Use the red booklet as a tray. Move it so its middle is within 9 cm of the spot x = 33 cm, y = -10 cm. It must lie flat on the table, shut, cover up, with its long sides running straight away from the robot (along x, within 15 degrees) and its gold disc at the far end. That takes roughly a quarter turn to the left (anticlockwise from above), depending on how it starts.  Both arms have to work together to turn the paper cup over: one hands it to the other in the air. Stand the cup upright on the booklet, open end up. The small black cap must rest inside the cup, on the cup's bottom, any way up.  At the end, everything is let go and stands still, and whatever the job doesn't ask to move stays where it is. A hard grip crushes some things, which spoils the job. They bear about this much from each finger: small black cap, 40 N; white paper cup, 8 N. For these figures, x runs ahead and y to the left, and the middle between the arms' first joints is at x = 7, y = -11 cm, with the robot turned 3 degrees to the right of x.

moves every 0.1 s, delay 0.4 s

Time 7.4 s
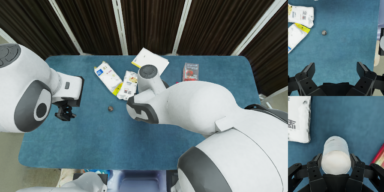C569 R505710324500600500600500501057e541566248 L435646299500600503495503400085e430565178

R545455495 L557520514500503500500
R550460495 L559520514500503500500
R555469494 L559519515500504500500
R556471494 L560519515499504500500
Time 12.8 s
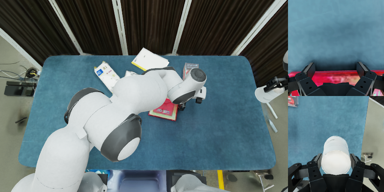C569 R637651314500600500600500501057e568557221 L555726328500600500477500403085e475598272

L501484500500505500500
L501475502500509501500
L493472514500524501500
L486476522499538500500
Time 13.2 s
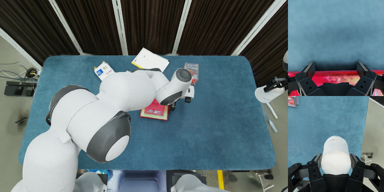C569 R637651314500600500600500501057e568557221 L543725328500600500484500401085e469591271

L480487530498544500500
L479492531499546500500
L482496530499546500500
L483497530499545500500
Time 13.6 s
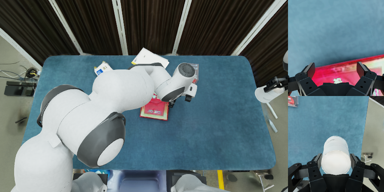C569 R637651314500600500600500501057e568557221 L542716331499600501458501409085e466588270

L481499532499545500500
L482501532499545500500
L487502522499533500500
L492502514500520499500
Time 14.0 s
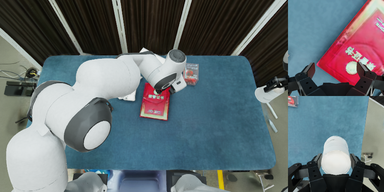C569 R637651314500600500600500501057e568557221 L533713346500600500407500464085e457591277

L498500504500510500500
hold
hold
hold
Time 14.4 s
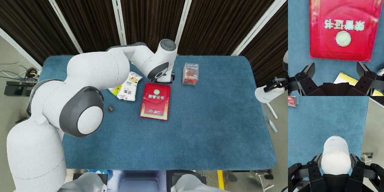C569 R637651314500600500600500501057e568557221 L527713356500600500401500513085e452595282

hold
hold
hold
hold
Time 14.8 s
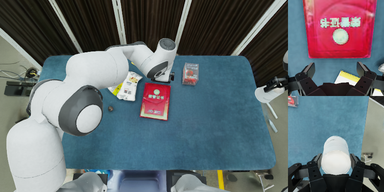C569 R637651314500600500600500501057e568557221 L527713356500600500401500516085e451597283

L499504506
L498509512
L496521517
L496530518
L498528510
L500520503
L499506492
L498501487
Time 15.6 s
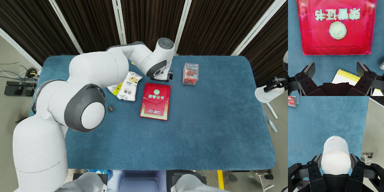C569 R637651314500600500600500501057e568557221 L525721362500600499401500516085e452601285

L492499477
L489499471
L484500462
L484500458
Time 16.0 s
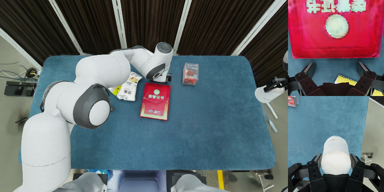C569 R637651314500600500600500501057e568557221 L525726360500600499401500516085e452604286

L483499455
L483498456
L481498456
L481499457
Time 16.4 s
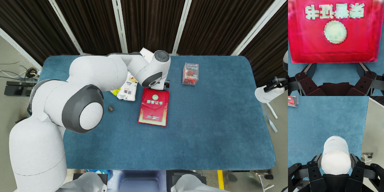C569 R637651314500600500600500501057e568557221 L520726347499600499401500516085e450595282

L479499458500496499500
L477499460500493499500
L479499466501493500500
L483499471501494500500
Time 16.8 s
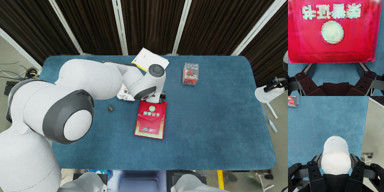C569 R637651314500600500600500501057e568557221 L513726329500600499401500516085e447585276

R494500500500500503500 L492495486501497500500
R488500500500500505500 L496492497
R467498500500500515500 L498478505
R449496500500500523500 L497467503
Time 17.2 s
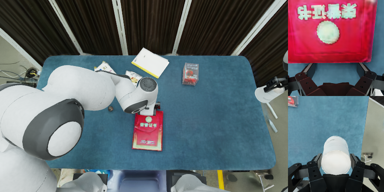C569 R637651314500600500600500501057e568557221 L506726316500600500400500508085e445578270

R437494500499500528500 L494459500496497497500
R438495500499500528500 L492459497492495493500
R435496500499500529500 L488462496484490484500
R437497500500500529500 L487462496478486479500
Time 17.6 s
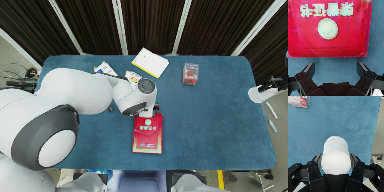C569 R623650314479598500598521501057e568557221 L505718315500600501400500506085e442573264

R437497499500500529500 L485461495474484474500
R437496500500500529500 L486460496473484473500
R437496500499500529500 L486461496474484473500
R437496501499500528500 L485463496474484474500
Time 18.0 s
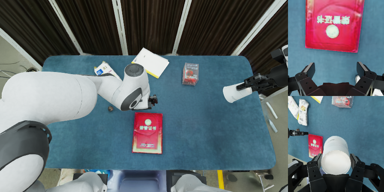C569 R596648314441581499581559501057e568557222 L501702315520596482402518490085e432567256

R437497500499500528500 L483464497475484474500
R436497500499501529500 L482464497475483474500
R436497501499501529500 L482465498475483474500
R437497501500501529500 L482465497474483475500
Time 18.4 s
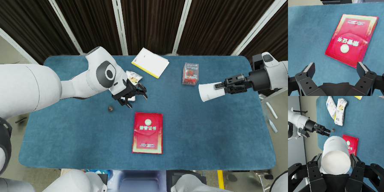C569 R568645313412548498548588500057e568558227 L494686313560569459421541455085e416568255

R437496501500500528500 L483464498474483475500
R437496501499500528500 L483464498475483475500
R437497501499500529500 L486464498475483475500
R437497501499500529500 L490463499474483475500
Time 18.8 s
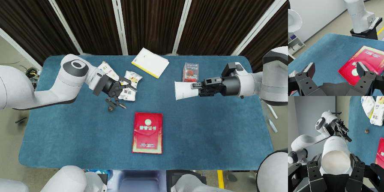C569 R541643313400507499507600500057e566560235 L486670313588523459453542422085e400574255

R440499501499501524500 L503467499477485478500
R442498501500501518500 L513472499480487482500
R462496501500500509500 L517484500488492490500
R480498501499500503500 L511493500495496496500
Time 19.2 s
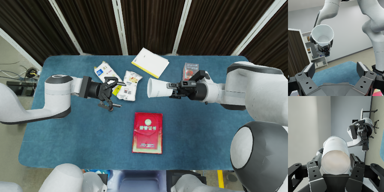C569 R515640312406465498465594499057e561565249 L480654313595476483487518403085e388579252

R499500503 L502499502
hold
hold
hold
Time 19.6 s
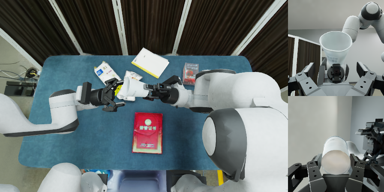C569 R497639312413450498450587499057e555570257 L485646312591458500501501400085e385580249

hold
hold
hold
hold
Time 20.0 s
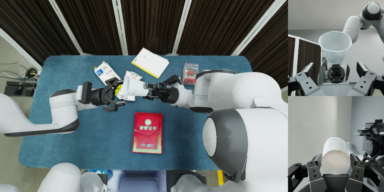C569 R497639313413450499450587499057e555570257 L485645312590457500501501400085e385580249

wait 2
L505498500
L510496500
L520492500
L527489501
L528488501
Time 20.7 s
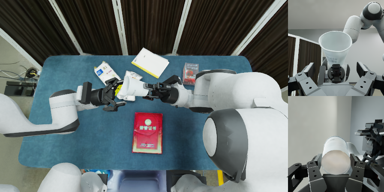C569 R497639313413450499450587499057e555570257 L485645312591458501501500400085e386579250

L525489501
L513494501500499500480
L506498501500499500480
R501501500 L500500501500500500483
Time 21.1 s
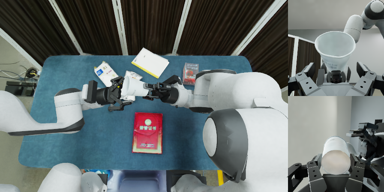C569 R497639313413450499450587498057e555570257 L495641312591458501501500400085e389577250

R502502500 L500500500500500500492
R507505500
R512507500
R516508501
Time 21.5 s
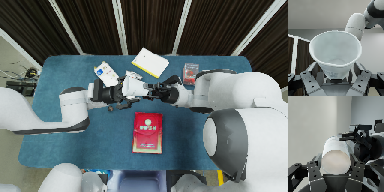C569 R497639313413450499450587499057e556570257 L499640313591458501502500400069e392576251

R516508500
R515508500501499501528
R516509500501499501528 L499500500
R523512501501500500525 L497511493500502504500
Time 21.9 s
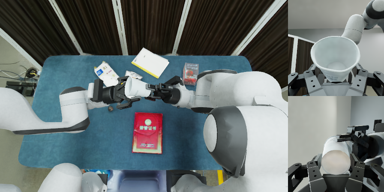C569 R501642313413450500450587498057e557571259 L499640313591458501502500400065e392575251

R528514500500500499516 L495523486501503508500
R539511499500500490508 L498540476503506518500
R545509500501499481500 L503549470504509525500
R551496501502499469500 L509553469505510529500
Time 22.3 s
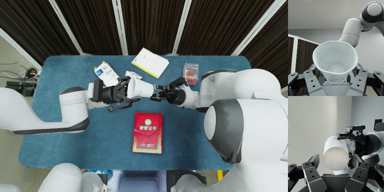C569 R508646313413450499450587499077e560574262 L498641312592460501501500400065e394574250

R551488500501499462500 L514551471504510529500
R545483499501500461500 L515553473504510529500
R540482498501500464500 L515554474505510529500
R523492499500499477500 L514555478504510528500
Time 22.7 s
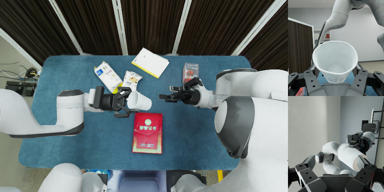C569 R527651314403474499474597499085e564570254 L498660301599492489489504401065e404568247

R511496500499499489500 L514556479504509527500
R501504499 L511552486502506517500
R501504500 L508548490501503508500
L502532497
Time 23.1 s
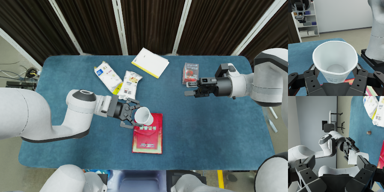C569 R544643314403524500524597501085e566559230 L504683290590535475473503404065e419563247

L499515501
L500500502
hold
hold
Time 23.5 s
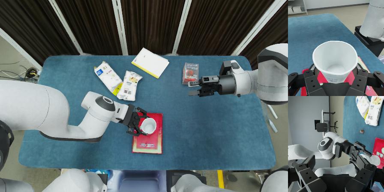C569 R544644313403526499526597499085e566558227 L508702285582550472467500405065e419568255

hold
hold
hold
hold
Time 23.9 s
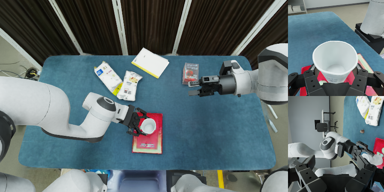C569 R544644313403525498525597500085e566558227 L508702285582550471467500406065e417570259

hold
L500504500
L500508500
L501515500
L501518501
L501518501
L500515501
L500513501
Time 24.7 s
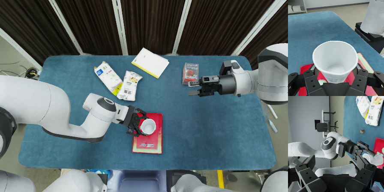C569 R544644313403525498525597500085e566558227 L508705285582550471467500406065e415573262

L500514501
L501511501500500500520
L501507501500500500520
L497499502500500500517
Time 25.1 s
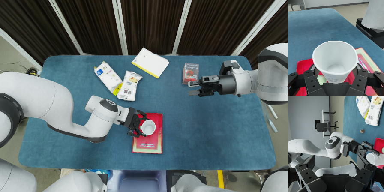C569 R544644313403525498525597500085e566558227 L508712285582550471467500406065e413579268

L493496503500500500509
L482488507
L473483508
L463478513501501504500
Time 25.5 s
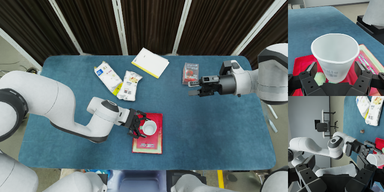C569 R544644313403525498525597500085e566558227 L508715285582550471467500406085e412581270

L459478515503501507500
L453479522508504519500
L448481526512505529500
L447485530514506536460
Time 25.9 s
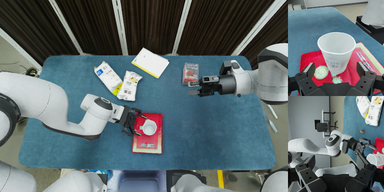C569 R544644313403525498525597500085e566558227 L500711288582551472467500406085e413575264

L449489530515506536460
L446500533515506536463
L445504535515505536472
L458512528511504528481
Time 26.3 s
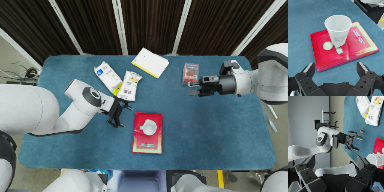C569 R544644313403525498525597500085e566558227 L479703300560577478462503408083e427562245

L467517522509503522491
L481514514505501512500
L491508508503500505500e489504512
L499501502
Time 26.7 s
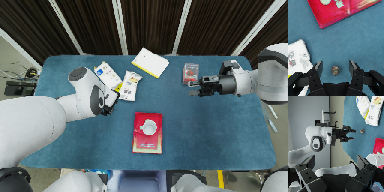C569 R544644313403525498525597500085e566558227 L457702314510599496452501412045e435559236

hold
hold
hold
hold
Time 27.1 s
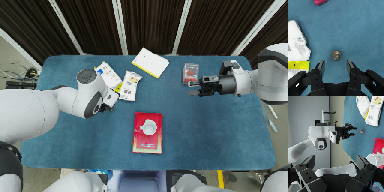C569 R544644313403525498525597500085e566558227 L452706318501600500451500413045e430560241

L499505500500500500491
L499512500500500500491
L499524500500500500493
L498532501
L499526502
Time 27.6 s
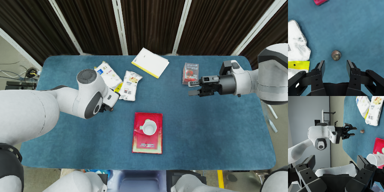C569 R544644313403525498525597500085e566558227 L452706317500600500451500413043e429561243

L499517503
L500506503
L500503501
L500502501
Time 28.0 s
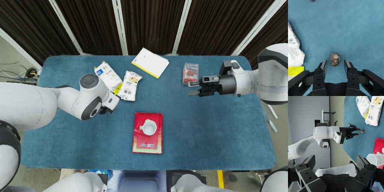C569 R544644313403525498525597500085e566558227 L451717317501600500451500413036e424564251

L499501501
L500501501500500500485
L500501501500500500485
L500501501500500500488
